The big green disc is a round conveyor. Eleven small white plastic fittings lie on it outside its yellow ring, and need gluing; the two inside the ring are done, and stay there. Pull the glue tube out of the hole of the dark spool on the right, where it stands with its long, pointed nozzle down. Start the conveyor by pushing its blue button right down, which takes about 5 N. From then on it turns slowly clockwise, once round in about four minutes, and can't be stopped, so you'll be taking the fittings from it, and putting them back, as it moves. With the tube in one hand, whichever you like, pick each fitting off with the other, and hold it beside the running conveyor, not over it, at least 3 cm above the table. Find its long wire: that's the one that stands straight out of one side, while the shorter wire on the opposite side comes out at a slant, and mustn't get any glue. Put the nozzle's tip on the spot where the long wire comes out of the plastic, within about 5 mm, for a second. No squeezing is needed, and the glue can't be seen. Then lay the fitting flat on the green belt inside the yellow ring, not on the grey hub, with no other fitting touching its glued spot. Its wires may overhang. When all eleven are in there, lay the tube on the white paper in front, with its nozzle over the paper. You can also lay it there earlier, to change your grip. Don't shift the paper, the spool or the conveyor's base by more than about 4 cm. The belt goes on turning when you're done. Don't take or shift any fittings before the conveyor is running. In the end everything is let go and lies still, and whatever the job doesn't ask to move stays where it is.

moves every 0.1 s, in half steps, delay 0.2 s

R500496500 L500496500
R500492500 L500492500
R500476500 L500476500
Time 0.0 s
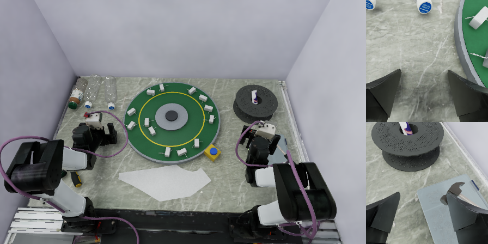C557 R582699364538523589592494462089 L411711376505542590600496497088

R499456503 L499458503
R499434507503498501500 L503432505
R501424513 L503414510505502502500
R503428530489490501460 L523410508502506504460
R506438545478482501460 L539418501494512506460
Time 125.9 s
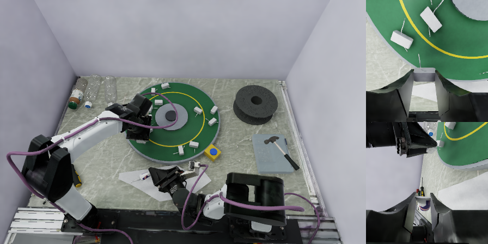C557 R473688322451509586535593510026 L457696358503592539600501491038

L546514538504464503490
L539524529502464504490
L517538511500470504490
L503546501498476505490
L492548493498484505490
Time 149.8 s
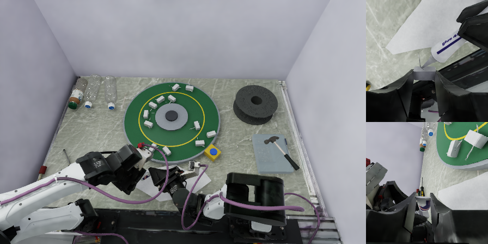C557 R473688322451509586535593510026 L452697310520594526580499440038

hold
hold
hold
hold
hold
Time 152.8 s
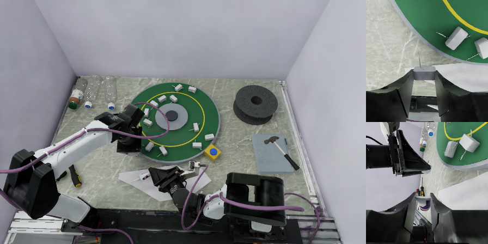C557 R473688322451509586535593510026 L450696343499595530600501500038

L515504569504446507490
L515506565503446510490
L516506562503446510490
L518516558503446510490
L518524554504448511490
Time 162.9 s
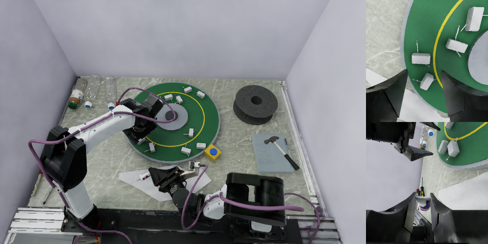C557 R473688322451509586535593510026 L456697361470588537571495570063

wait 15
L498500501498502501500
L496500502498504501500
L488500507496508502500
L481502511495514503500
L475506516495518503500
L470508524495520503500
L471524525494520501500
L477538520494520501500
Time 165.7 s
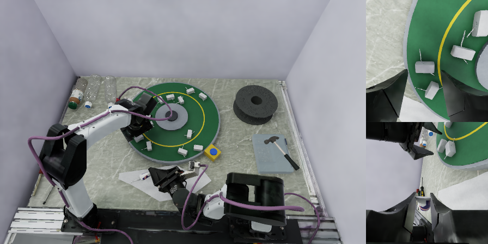C557 R473688322451509586535593510026 L450702365470588538580501560063

L497528504499502494500
L496528502497502495495
L496530500495502496495
L495530498495502496492
L494526497495502496500
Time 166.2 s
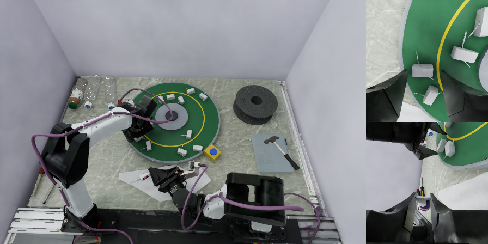C557 R473688322451509586535593510026 L450705366471587539581500558062

L492522498495502496492
L492520498494500494495
L493518499494500494491
L494518497495500496494
L495518498495502496460
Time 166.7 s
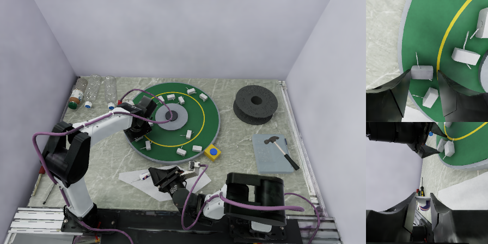C557 R473688322451509586535593510026 L450706367472587539581500558049

L496518497495502496460
L496510497495502496462
L496502497495502496462
L496468497495502496462
L496434497495502496490
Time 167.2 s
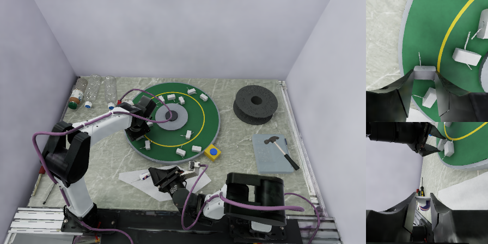C557 R473688322451509586535593510026 L450706367472587539581500558038

L496414489493510495490
L492408477490520494490
L484436442484534495490
L482460421481544494490
L480486406481552494490
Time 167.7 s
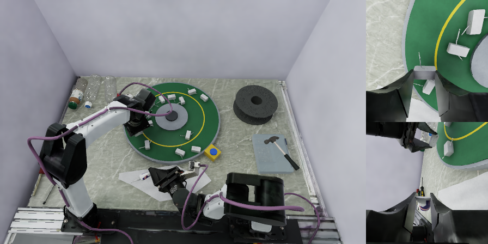C557 R473688322451509586535593510026 L450697367473588538584502554038

L481510394479556495490
L486514396481558494490
L495510404484560493490
L499502411490562490490
L504500411491564489490
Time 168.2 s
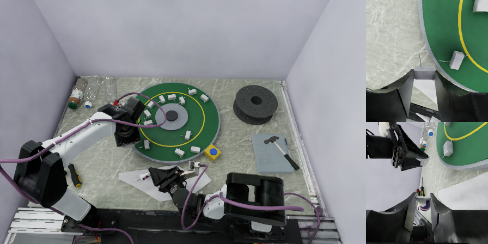C557 R473688322451509586535593510026 L444695350482593533595508530038

L503502409493564488490
L503504409493564488490
L501508406493564488490
L500510404493564488490
L498512401492564490490
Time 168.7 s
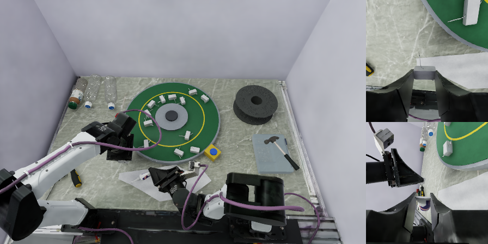C557 R473688322451509586535593510026 L442694333496594533600506496038

L497512399492564490490
L500514400493564492490
L499516407493560492490
L502516428493546495490
L517520447491538496490
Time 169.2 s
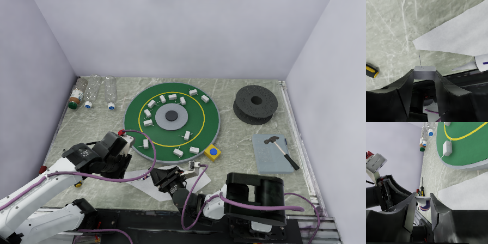C557 R473688322451509586535593510026 L440694316511594533592503461038

L530522463491532496490
L534524470493526495490
L532522480493518495490
L533520489494510494490
L534518495496506493490
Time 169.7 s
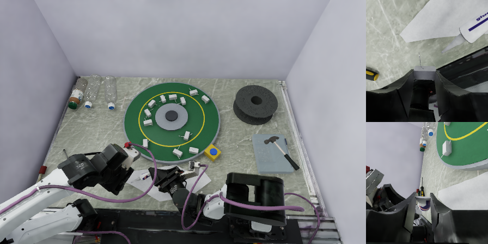C557 R473688322451509586535593510026 L442695309517594529582503443038

L535516497497502490490
L536512499497500490490
L531512499497500490490
L529512498498500492490
L528508501500500491490
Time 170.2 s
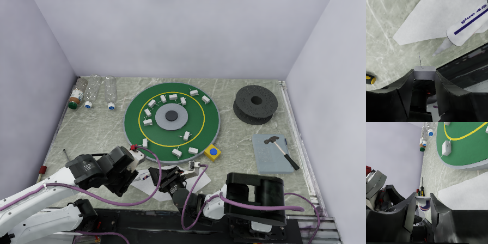C557 R473688322451509586535593510026 L445697308517595526580502440038

L523506501500500491490
L520506503500498491490
L515504503500498491490
L515504503500498491490
L514504501500500491490
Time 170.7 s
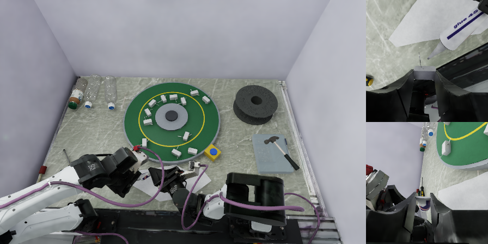C557 R473688322451509586535593510026 L447697307517595525580502440038

L514504501500500491490
L512504500501500493490
L508504498
L504506495
L502504495
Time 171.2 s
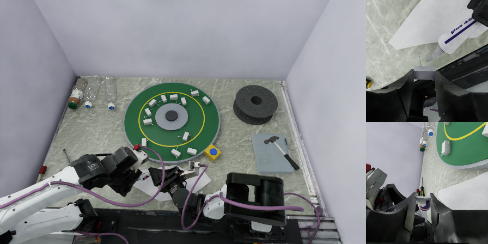C557 R473688322451509586535593510026 L448697308519594527580501440038

L500502496
hold
hold
hold
L503498501
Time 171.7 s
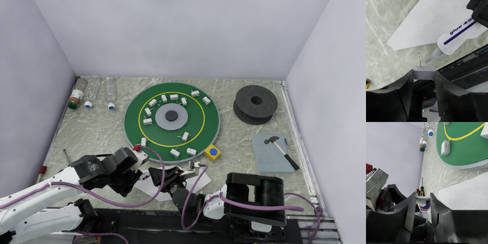C557 R473688322451509586535593510026 L449698308520594527580500440038

L506496503
L512494505
L516492509
L520490512
L522484515
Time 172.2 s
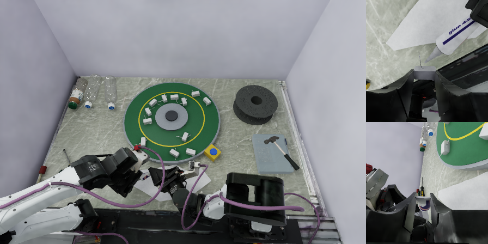C557 R473688322451509586535593510026 L449698308520594526580500440038

L522482515
L519482514
L516484512
L513486511
L513486511
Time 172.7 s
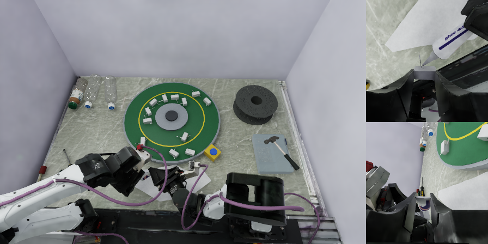C557 R473688322451509586535593510026 L450698308519595525580500440038

L512486509
L512486509
L509488509
L506494506
hold
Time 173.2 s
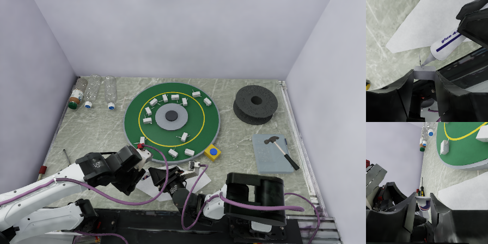C557 R473688322451509586535593510026 L452697309520594526580499440038

hold
hold
hold
hold
hold
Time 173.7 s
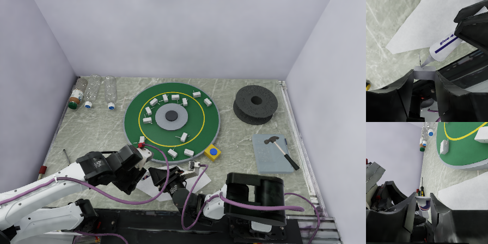C557 R473688322451509586535593510026 L452696309520594526580499440038

hold
hold
hold
hold
hold
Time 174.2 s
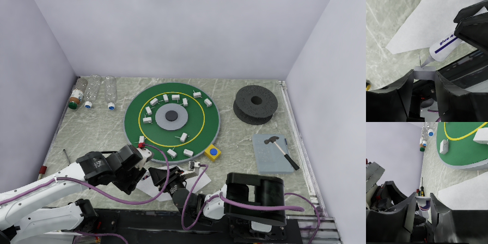C557 R473688322451509586535593510026 L452696309521594526580499440038

hold
hold
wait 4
L492500498
L486500496
L465500487
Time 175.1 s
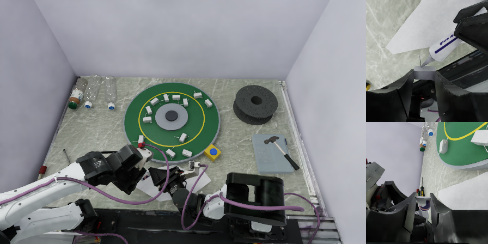C557 R473688322451509586535593510026 L452696309521594526580499440038

L442502477
L422508474
L411518471493502508490
L431524495491504509490
L453524519490506510490
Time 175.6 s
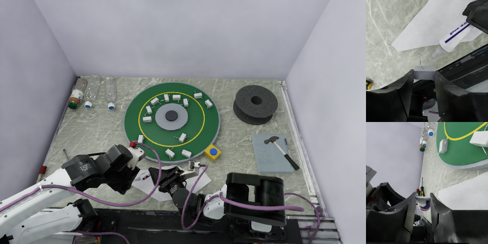C557 R473688322451509586535593510026 L447694310524592531581498442038

L478524547491508509490
L495520565496512505490
L512510580500512500490
L521498591506512494490
L526490597510510492490
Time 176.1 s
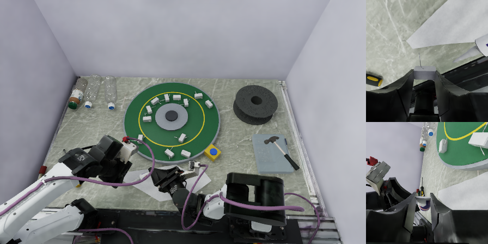C557 R473688322451509586535593510026 L439697316518595527583500445038

L525492596510508492490
L526496593508508493490
L525496591508506493490
L527496590506506494490
L529498589506506494490
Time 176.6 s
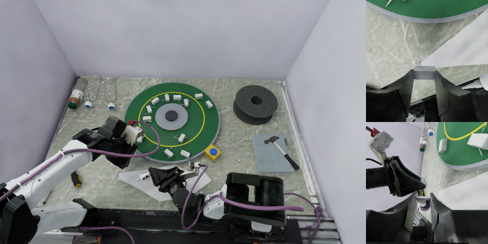C557 R473688322451509586535593510026 L443697332520594529583500444038

L530498588506504494490
L529498587506504494490
L531498586504504495490
L531498586504504495490
L535498584504502495490
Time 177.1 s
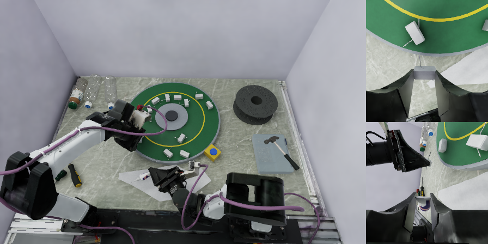C557 R473688322451509586535593510026 L448696349521593531582500443038

L534500582503502494490
L535500579503502494490
L537502580
L536510574
L535516568501500497490
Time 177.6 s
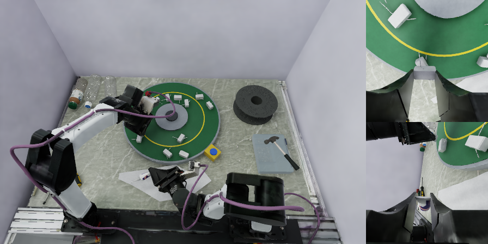C557 R473688322451509586535593510026 L456696368523591534582501443038

L525530541
L517540523498500496490
L508542510
L505542504
L504542498
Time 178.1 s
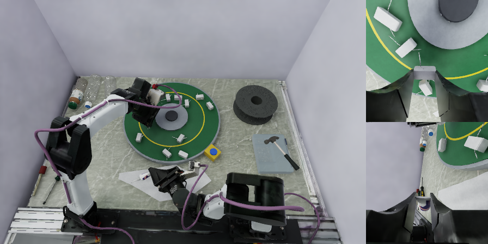C557 R473688322451509586535593510026 L461699379524591535582501443038

L501542490
L501538490
L500534491
L499530489
L498528488
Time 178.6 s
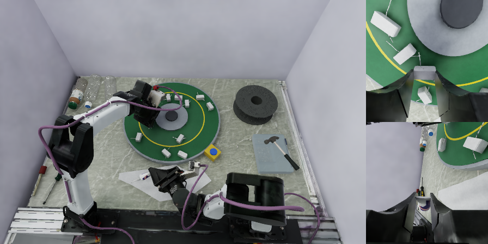C557 R473688322451509586535593510026 L462703381524589537582501443038

L497526486493502499490
L496524489493502499490
L496524489493500499517
L496522489496500500517
L495516491496500500516
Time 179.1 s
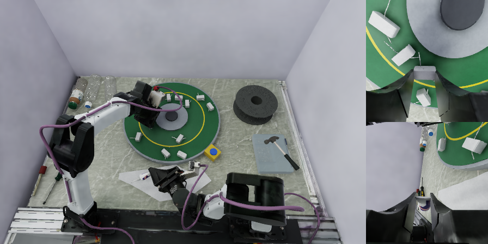C557 R473688322451509586535593510026 L463704381525589537582501443038

L495514491
L496504493
L496496493
L496468493
L494438494
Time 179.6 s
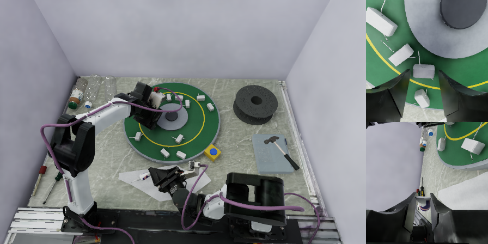C557 R473688322451509586535593510026 L462706381525590537582501443054

L496414493
L500398496501502497500
L505410472499508498500
L510422447499514498500
L519434423499520498510
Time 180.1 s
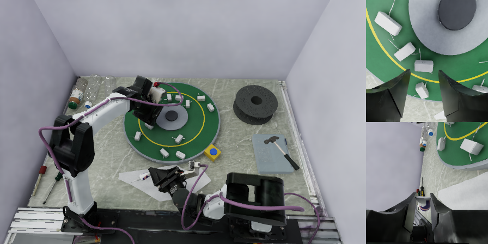C557 R473688322451509586535593510026 L463698382525590536582500443054

L529442411501524497510
L536462396501528497507
L537480393500528500500
L535492398502528499500
L534494413505526497500
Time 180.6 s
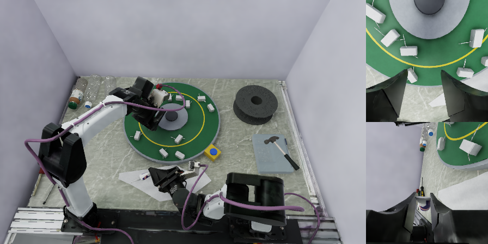C557 R473688322451509586535593510026 L466691372528590533577499437063

L526490440507520496500
L523488455508516493500
L523488467510514492500
L521494463508516493500
L522492465508516493500
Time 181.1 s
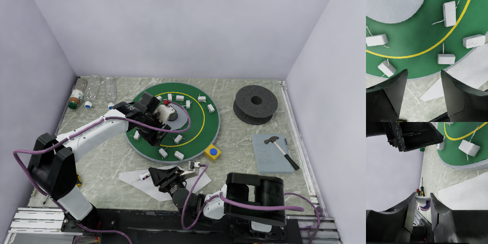C557 R473688322451509586535593510026 L471694355531591527568498427063

L517486477508512493500
L515486485508510493500
L512488489509510495500
L511494487507510496500
L512494484507512496500
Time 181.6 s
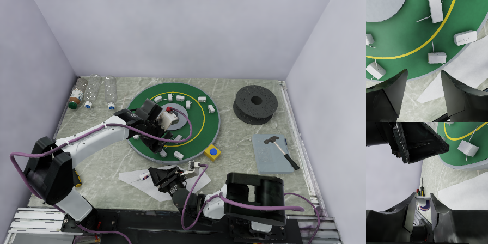C557 R473688322451509586535593510026 L473696350534591526565498424063

L509494488507510496500
L507494492506508494500
L507490496506508494500
L507486496506506494500
L508482498507506496500
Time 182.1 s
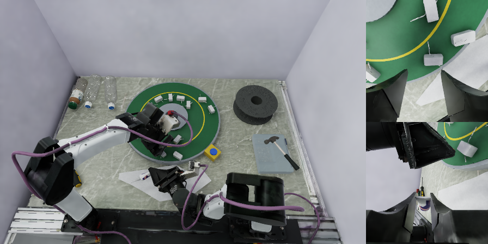C557 R473688322451509586535593510026 L474699348534591525563498422063

L505482497507506496500
L504482495507506496500
L504482495505506497500
L504484495505506497500
L505488497
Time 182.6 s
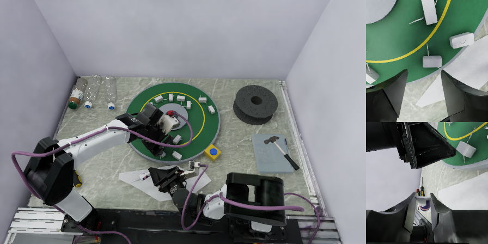C557 R473688322451509586535593510026 L474699349535590526562498422063

L503494496
hold
hold
hold
hold
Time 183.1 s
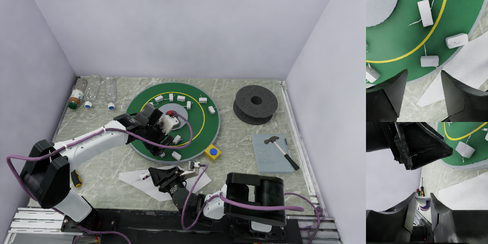C557 R473688322451509586535593510026 L475697348537589527560499420063

L500506500
L502508499
L504522498
L508534498
L509546500
L508550502
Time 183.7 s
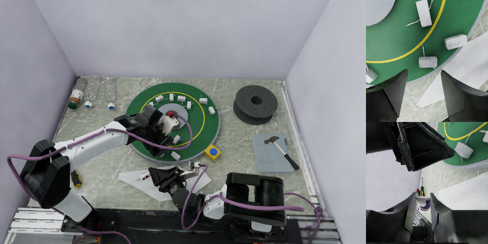C557 R473688322451509586535593510026 L475698347537589527560499420063

L507546508
L505542509
L504536507
L501532506
L498532505496498502493
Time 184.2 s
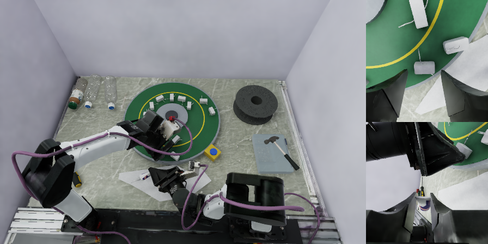C557 R473688322451509586535593510026 L476703347538588527559499419063

L497534504496498502493
L495532503495498503489
L493528504495498503494
L494524506496498505489
L493522504496500505492
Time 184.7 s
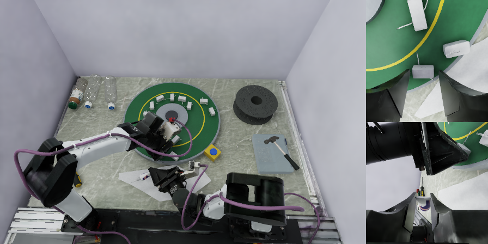C557 R473688322451509586535593510026 L476706347539588528559499419053

L493524504496500505460
L491522505496498505460
L493514504496498505462
L493506504495498503462
L493474504495498503462
